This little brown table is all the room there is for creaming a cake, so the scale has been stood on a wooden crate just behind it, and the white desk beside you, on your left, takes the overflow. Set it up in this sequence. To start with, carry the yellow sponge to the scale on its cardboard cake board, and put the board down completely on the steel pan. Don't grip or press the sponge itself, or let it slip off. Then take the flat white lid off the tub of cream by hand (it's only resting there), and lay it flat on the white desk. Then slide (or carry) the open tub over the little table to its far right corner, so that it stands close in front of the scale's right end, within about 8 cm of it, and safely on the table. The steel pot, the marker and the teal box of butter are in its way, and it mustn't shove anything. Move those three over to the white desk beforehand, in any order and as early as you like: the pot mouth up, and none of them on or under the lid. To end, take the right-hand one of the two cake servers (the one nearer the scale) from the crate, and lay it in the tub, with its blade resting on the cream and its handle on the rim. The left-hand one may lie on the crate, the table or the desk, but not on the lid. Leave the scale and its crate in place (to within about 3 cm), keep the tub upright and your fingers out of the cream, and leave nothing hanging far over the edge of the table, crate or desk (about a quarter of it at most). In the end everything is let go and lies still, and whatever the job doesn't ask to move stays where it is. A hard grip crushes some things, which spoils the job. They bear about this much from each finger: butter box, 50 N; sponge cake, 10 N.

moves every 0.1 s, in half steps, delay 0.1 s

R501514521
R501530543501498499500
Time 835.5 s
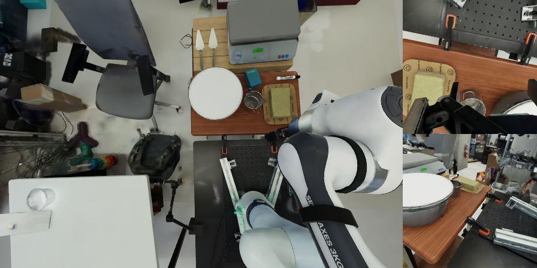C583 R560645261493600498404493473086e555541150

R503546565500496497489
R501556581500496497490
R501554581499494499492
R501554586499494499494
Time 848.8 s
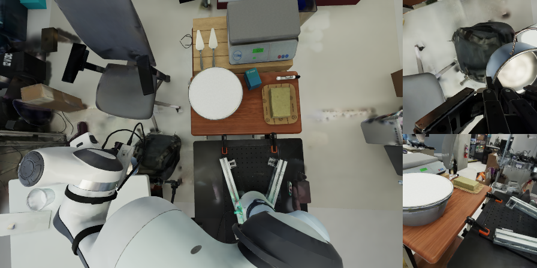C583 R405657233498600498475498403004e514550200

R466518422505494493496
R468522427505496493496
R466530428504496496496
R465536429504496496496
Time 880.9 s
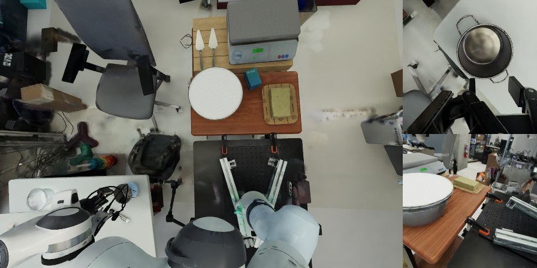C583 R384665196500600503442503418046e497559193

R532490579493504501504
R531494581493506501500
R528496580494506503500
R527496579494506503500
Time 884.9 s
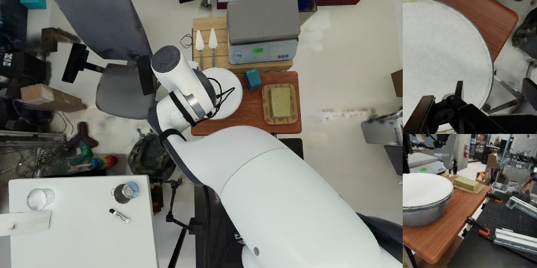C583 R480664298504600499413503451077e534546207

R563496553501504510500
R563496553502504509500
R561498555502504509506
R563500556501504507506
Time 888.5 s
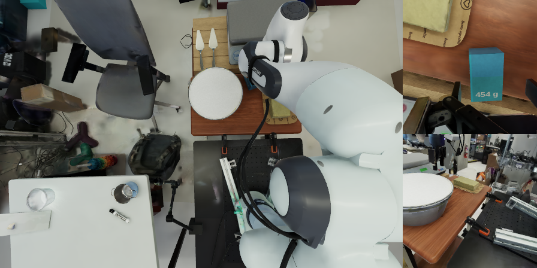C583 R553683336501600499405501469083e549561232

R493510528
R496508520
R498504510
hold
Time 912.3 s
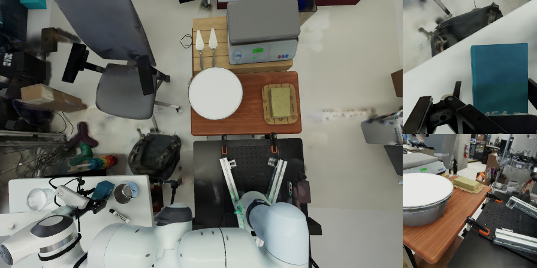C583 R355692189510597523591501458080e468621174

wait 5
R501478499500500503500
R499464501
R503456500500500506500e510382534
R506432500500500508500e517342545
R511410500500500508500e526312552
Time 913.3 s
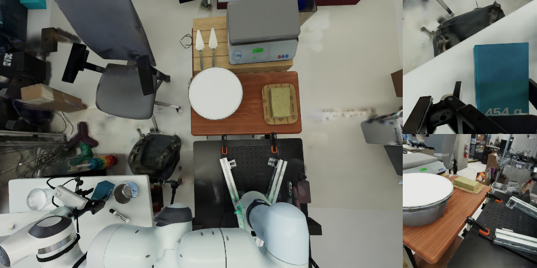C583 R353689189507597523591504459080e469616176

R548390499500502506500e547268560
R584374496501502501500
R638398493500502492500
R657482475501498477500
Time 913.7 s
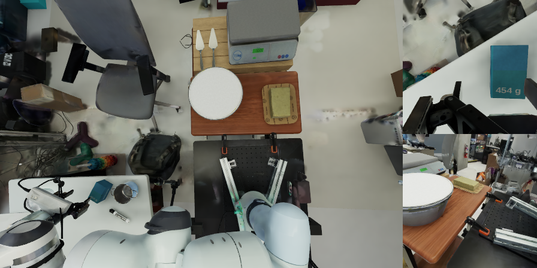C583 R347661194492597523588518456080e472596181

R653558462501496472500
R633596459501496472500
R629558471501498480500
R604504510500508492500
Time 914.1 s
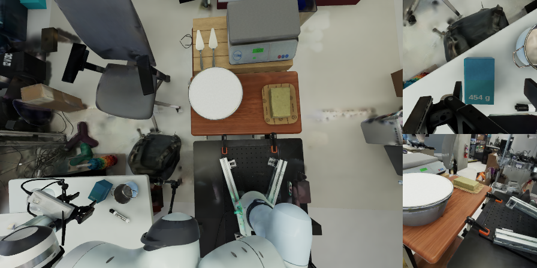C583 R362669191503597522590507457080e479579185

R597464544500516500500
R590454559499520501500
R582466566497522503500
R577482565497524503500
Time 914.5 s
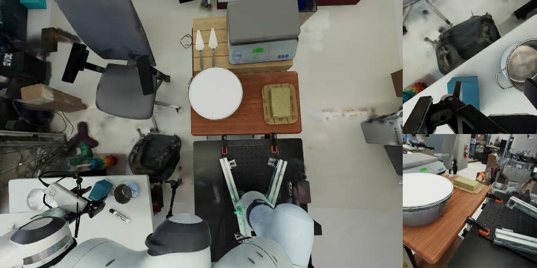C583 R373666201506597522585506448080e485572189

R570492561497524503500
R565496562497524503500
R563494562500524503500
R560492562500524503500
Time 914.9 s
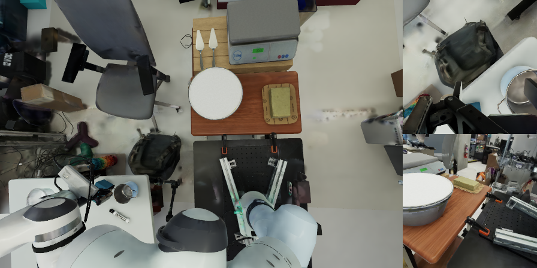C583 R381667213508598519578505438080e490567194

R557490562500524503500
R557490562498526504500
R554490562498524504500
R555490563498524504500
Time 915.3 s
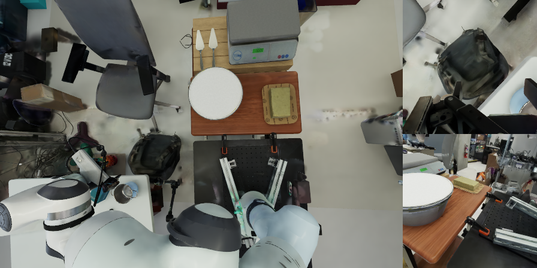C583 R388668226510598516569505427080e494564197

R555490563498524504500
R553490560498524504500
R556490557498524504500
R557490556500526503500
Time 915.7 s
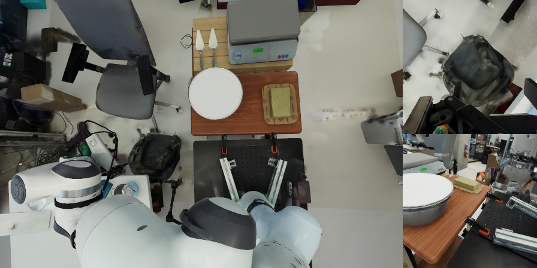C583 R395669239510599514558505419080e498562201

R557492553500524503500
R560492551500524503500
R563492548498524504500
R565490546498524504500
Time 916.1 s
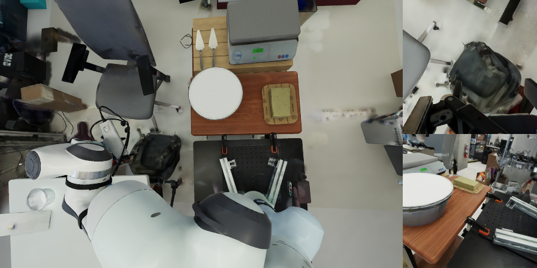C583 R404670251511599511547505412080e501560204

R569490545498524504500
R572490543500522503500
R571490538500522503500
R574490536500522503500
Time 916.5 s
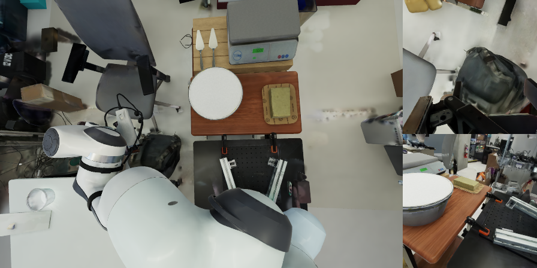C583 R414670262512599509534504406080e506558206

R575490531500522503500
R577490530501522504500
R578490526501522504500
R581490523501522504500
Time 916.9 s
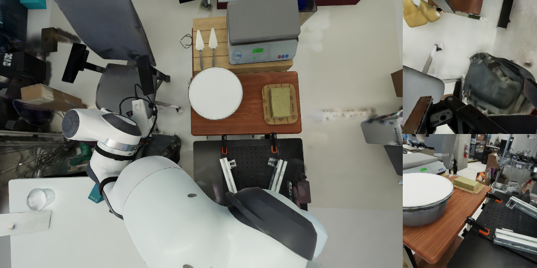C583 R426671271511599507522504403080e510556208

R581490520501520504500
R584490518501520504500
R584490515501520504500
R583490513501520504500
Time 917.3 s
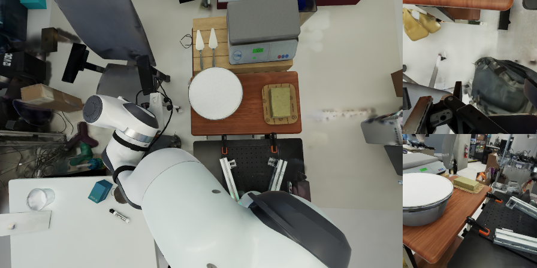C583 R438672278511599505510504401080e516553208

R583490513501520504500
R582490515501520504500
R580490513500520503500
R580490516500520503500
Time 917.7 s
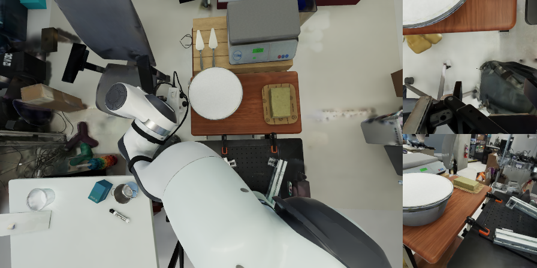C583 R452672284510599504498504400080e521550208

R579492517501520504500
R576492517501520504500
R577492516501520504500
R576492514501520504500
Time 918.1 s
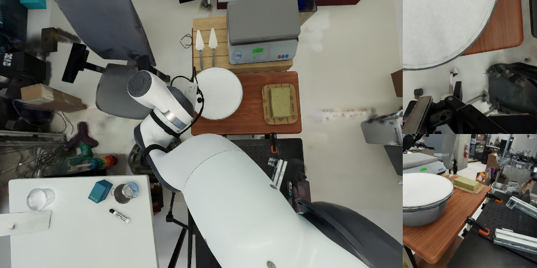C583 R465673291509600503485504401080e525549208

R573492514501520504500
R573492517501520504500
R571492518501520504500
R571492518501520501500
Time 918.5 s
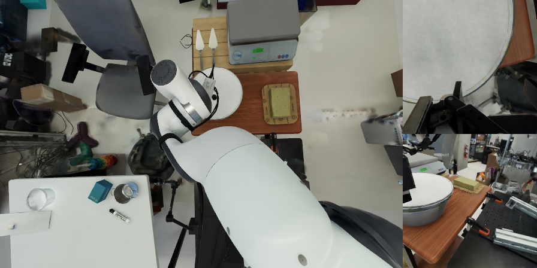C583 R479673297507600502473504404080e529548208

R570492520501520501500
R570492520501520504500
R566492521501518504500
R568494521501518504500
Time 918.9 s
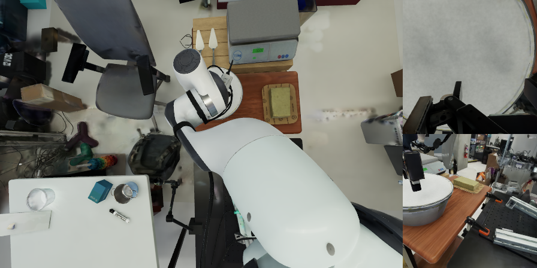C583 R492673303506600501461503408080e532547209

R568494524501518504500
R567494523500518503500
R567494525500516503500
R565496527500516503500
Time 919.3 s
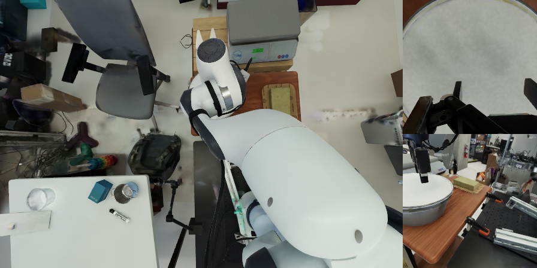C583 R505673308505600501449503414080e535547211

R563498529500516503500
R561498534501516504500
R561500539500514506500
R561502542498514504500
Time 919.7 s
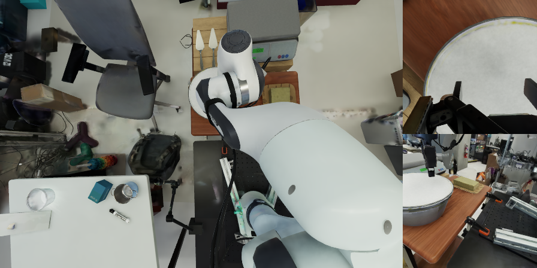C583 R518673313503600501438502421080e538548212

R562504546500514503500
R562506549499514501500
R558508548497514503500
R559508549497512503500
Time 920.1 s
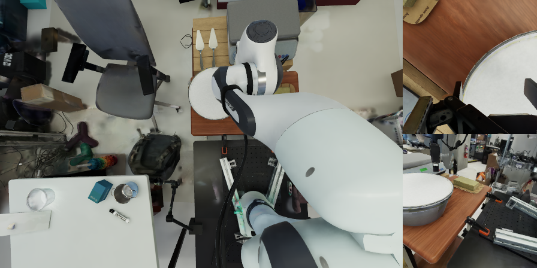C583 R532673319502600501429502429080e541549215

R556506546497512503500
R549506542496510501500
R533504532494506503500e516520532
R522504526494504503500e514518527
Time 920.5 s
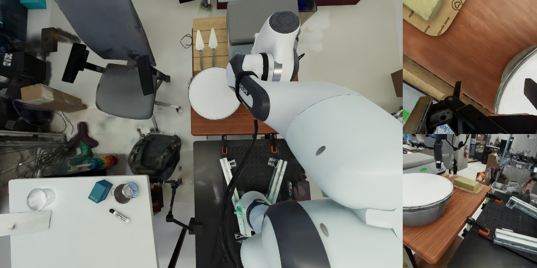C583 R544674325501600502423502437080e543551219

R510502523494502503500
R503502519
R496502517494500503500
R491502514494498503500
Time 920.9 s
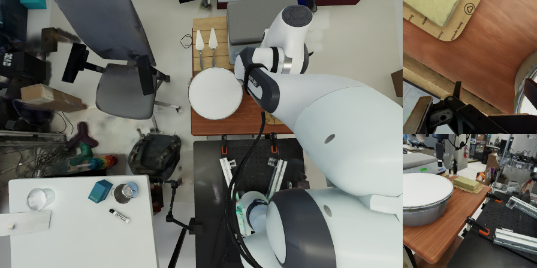C583 R549674328501600502420502440080e544553222

R490502512494498503500
R490502509494498503500
R491502511494498503500
R490502509494498503500
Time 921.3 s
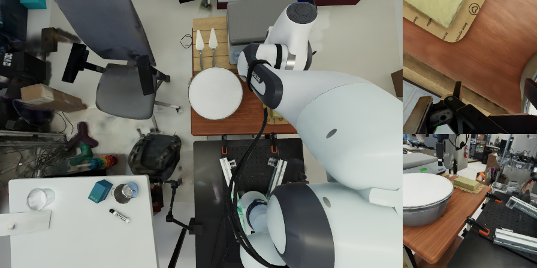C583 R552675330500600502419501442080e545554223

R484502506494496503500
R480502505494494503500
R477500502496494501500
R474500502496494501500
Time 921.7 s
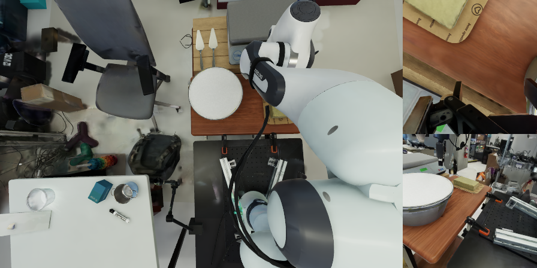C583 R553675331500600502418501443080e545554224

R476500500496494501500
R476500500496494501500
R479500501496494501500
R486500502
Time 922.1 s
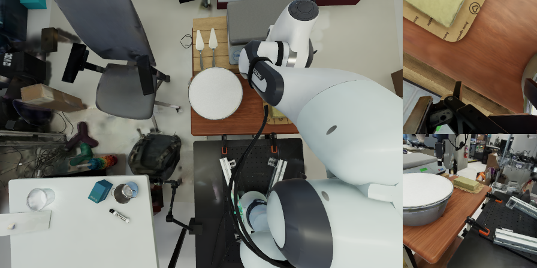C583 R550675330499600500419500442080e545554224

R496500501
hold
R506500500
R504500499
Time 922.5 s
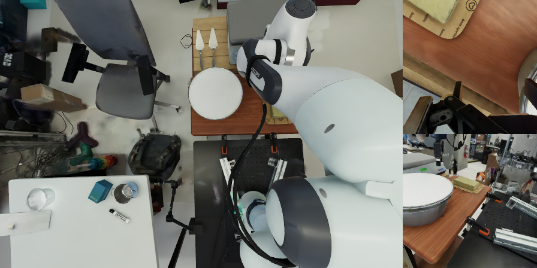C583 R549675331499600499419499441080e545555225

hold
hold
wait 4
R509508498e504502502
R527528500499500496500e517510512
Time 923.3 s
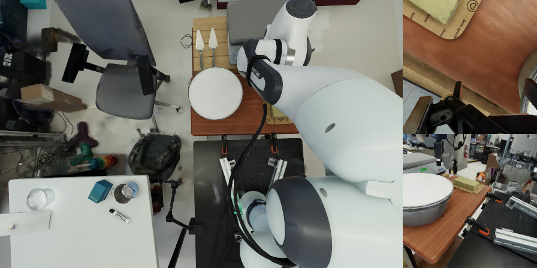C583 R550675331499600499420499440080e546555225

R551558499e534522528
R575588502497502494500e558536542
R587610506e576546550
R583614510e590554550
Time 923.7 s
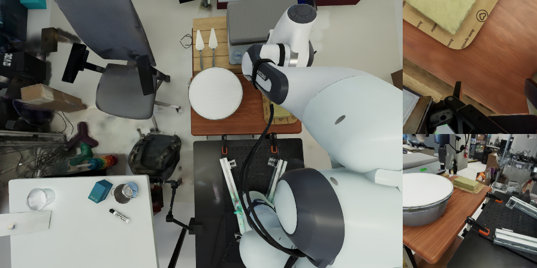C583 R559684329503600496421500439080e552558229

R570604517506506503500e593554542
R550582522508506506500e585548530
R529554522510506507500e563536518
R509528519507504505500e536522510
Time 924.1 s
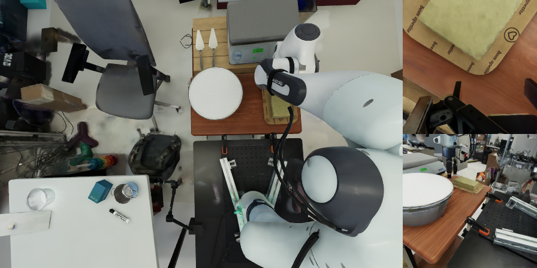C583 R570698329501600497421499439080e563564233

R496510517506504503500
R488502514504504502500
R488500511506504500500
R491502508
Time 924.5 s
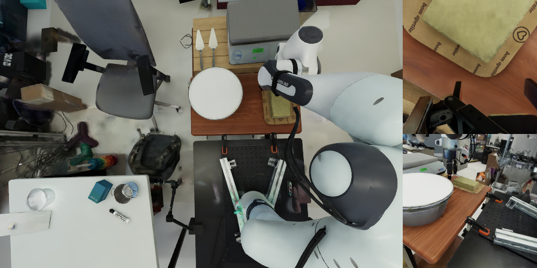C583 R570699331500600498421499439080e567566234

R497504506
R498504504
R499504501
R499504499
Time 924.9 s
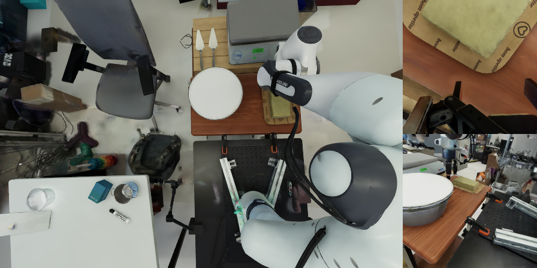C583 R570699332500600500420500440080e567566234

hold
R499500496
R499500496
R500498497
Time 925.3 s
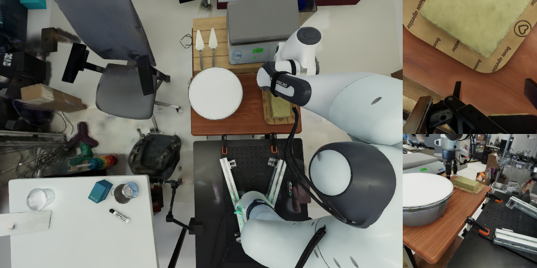C583 R570700332500600500419500441080e567567235

R500498497
R500496497
R500496497
R501510499500500500505
R503522497500498500505
R503538497500498500505
R504548499
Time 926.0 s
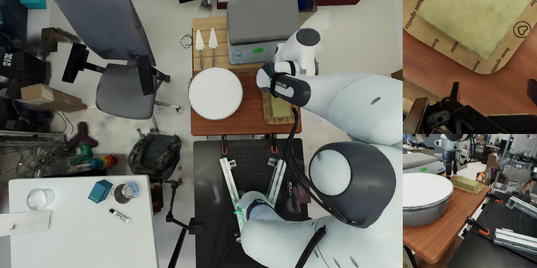C583 R569701331500600500420500440085e567567235

R507542502
R508540503
R508536506
R510532507
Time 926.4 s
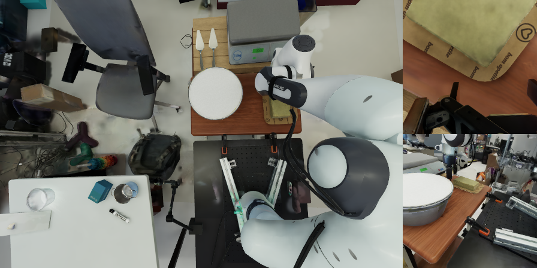C583 R569707330499600500420500440086e568569237

R508526509
R508524509
R508524512
R508524512
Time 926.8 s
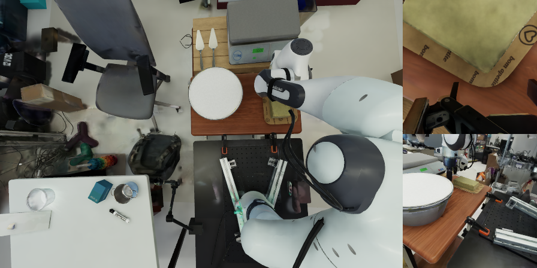C583 R569710330499600500420499440086e568571238

R508526512
R509524513
R509518513
R508512514
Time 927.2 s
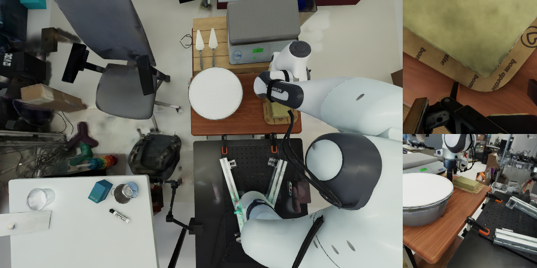C583 R569712329499600500420499440086e569572238

R508508514
R508508514
R508508514
R507508513
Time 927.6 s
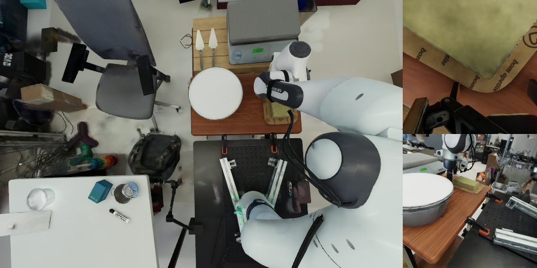C583 R570712330499600501420500440086e569573239

R504506510
R501504504
hold
hold
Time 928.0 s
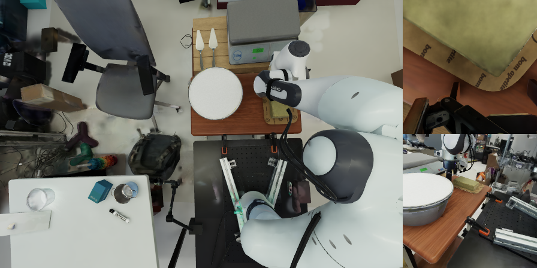C583 R570713332500600501420500440086e568574240

R502498496
R502496496
R500496494
R499496496
R499496496
R500496497
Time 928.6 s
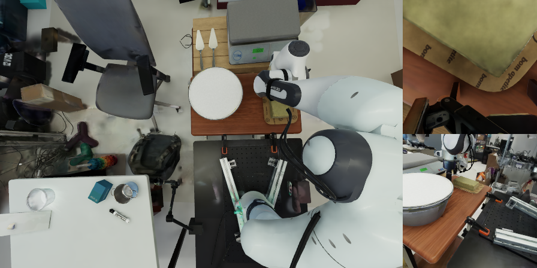C583 R570714332500600500420500440086e568574240

R499496499
R499496499
R506498495
R513498491
R522500485
R526500481
R532500481499504501500
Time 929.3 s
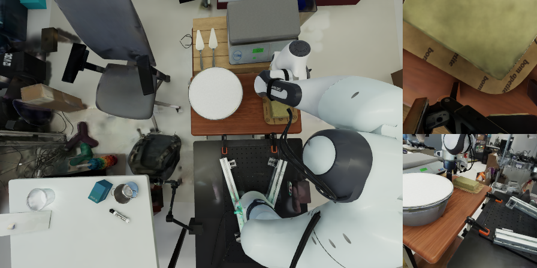C583 R572714331500600500419500441086e569574240

R533498480499508501500
R536498480499512501500
R536500480499516501500
R539500480499520501500
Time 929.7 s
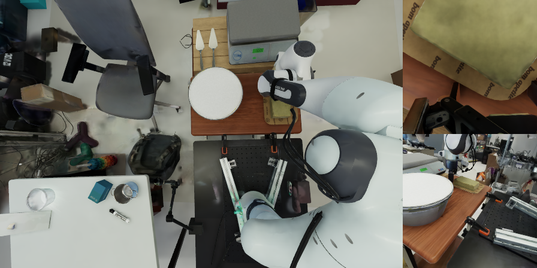C583 R576714330501600500417500445086e570574240

R542500480500522503500
R543500479500522503500
R543500479500524503500
R542500480500524503500
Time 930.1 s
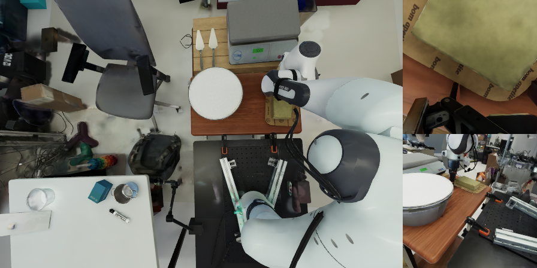C583 R581713329501600499412501453086e571574239

R539500480500524503500
R539500480501524504500
R539500480501526504500
R540500479501526504500
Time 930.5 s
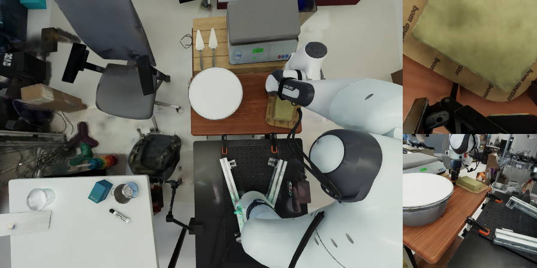C583 R586713328501600499407501464086e572574239

R542500480501526504500
R539500480501526504500
R539500480503526503500
R528500483503520503500
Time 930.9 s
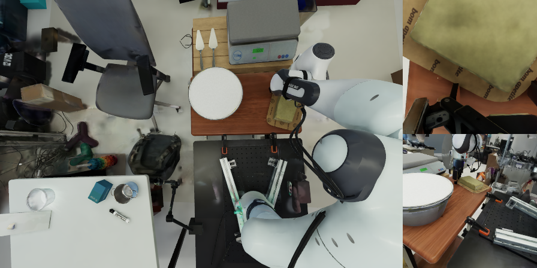C583 R592713327501600499403501475086e573574238

R525500485503520503500
R522500485501518504500
R523500484501518504500
R519500485501514504500
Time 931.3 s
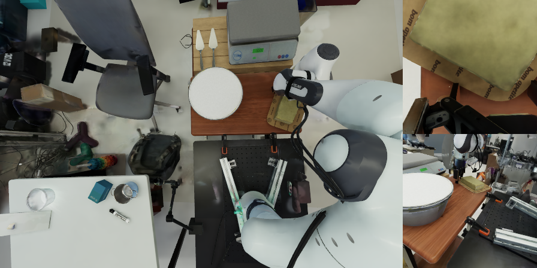C583 R595713326501600499401501483086e574573238

R519500485501514504500
R520502484501516504500
R523502484501518504500
R519502485500514503500
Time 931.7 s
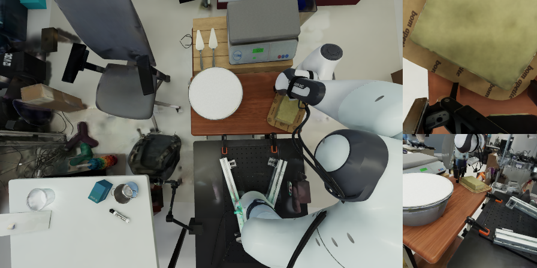C583 R597713326501600499401501489086e574573238

R513502485500510503500
R509502486500506503500
R508502488
R506502489
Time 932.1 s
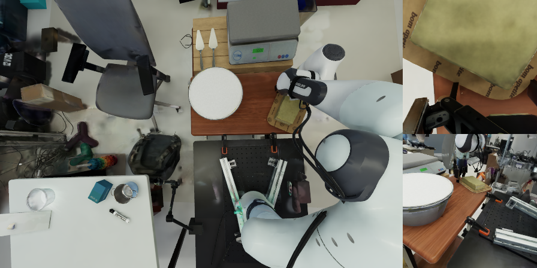C583 R598713325501600499400501492086e574573238

R505504487
R505504487
R503504489
R500504489
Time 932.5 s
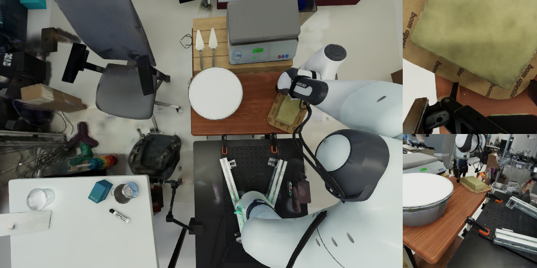C583 R599713325501600499400501494086e574573237

R499502490
R498502491
R497502494
R496502496
